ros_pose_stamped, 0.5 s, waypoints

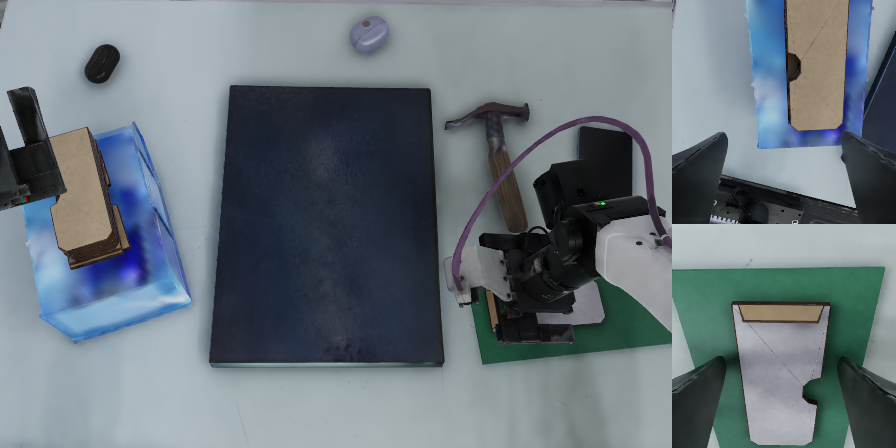R 254 -233 20, -4 33 -94, 99 11 -1, 83. L 287 333 262, 50 15 -85, 31 -95 1, 84. Camera -4 2 880, 39 1 -92, 2 -100 0
right_pose: {position: {x: 0.2537, y: -0.2333, z: 0.0196}, orientation: {x: -0.658, y: -0.734, z: -0.110, w: 0.128}}
right_gripper: {position: 0.0833}
left_pose: {position: {x: 0.2872, y: 0.3335, z: 0.2616}, orientation: {x: -0.949, y: -0.155, z: -0.272, w: 0.037}}
left_gripper: {position: 0.0844}

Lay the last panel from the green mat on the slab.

right_gripper: {position: 0.0843}
left_pose: {position: {x: 0.2720, y: 0.3520, z: 0.2834}, orientation: {x: -0.938, y: -0.114, z: -0.323, w: 0.041}}
left_gripper: {position: 0.0838}
